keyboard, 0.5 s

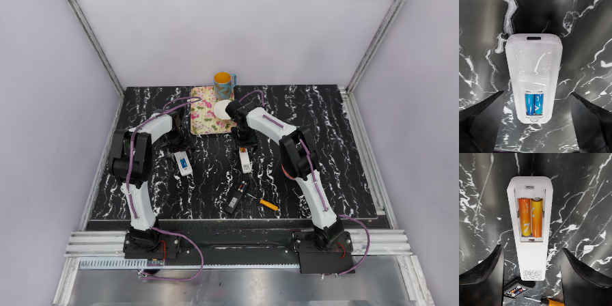R 49 924 542, -2 99 11, 99 0 15, 59. L -217 926 524, -4 99 10, 92 0 38, 72. Camera 958, -1 86 50, 100 1 0

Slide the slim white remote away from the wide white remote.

R> f6 x1 L> f6 x1
